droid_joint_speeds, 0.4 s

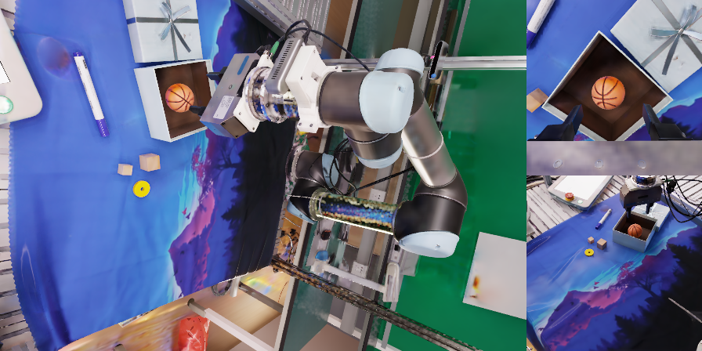R joints -23 -73 85 -102 -90 1, 596 -135 116, 0 0 -100, -41 -91 0, 72. Camera 991 -52 579, -81 11 -58, -59 -17 79

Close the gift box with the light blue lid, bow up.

[-0.02, 0.03, -0.11, 0.09, -0.01, -0.02, 0.76]
